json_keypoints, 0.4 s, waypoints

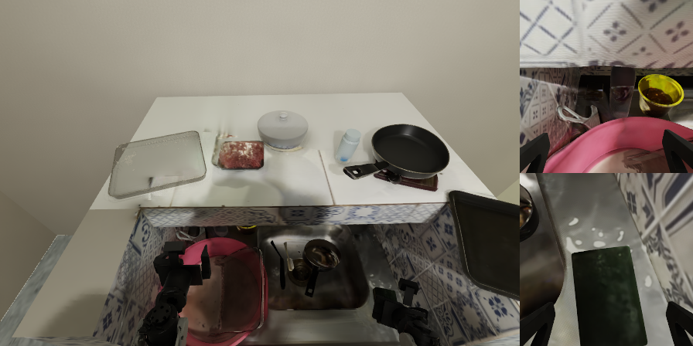R 358 -359 218, 56 -25 -79, -35 -94 6, 89. L 453 256 415, 93 2 -35, 2 -100 0, 89. Base. Camera 159 60 1032, 69 0 -72, 0 -100 0
{"right": {"points": [291.9, -328.0, 313.3, 377.3, -307.5, 215.1, 339.6, -409.6, 221.5]}, "left": {"points": [340.7, 254.0, 457.7, 453.9, 201.7, 414.9, 451.8, 311.1, 415.4]}, "base": [0.0, 0.0, 0.000]}

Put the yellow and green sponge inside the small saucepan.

{"right": {"points": [294.5, -329.9, 302.0, 376.1, -307.1, 200.9, 338.1, -410.1, 206.8]}, "left": {"points": [340.7, 254.0, 457.5, 453.9, 201.8, 414.7, 451.7, 311.1, 415.2]}}
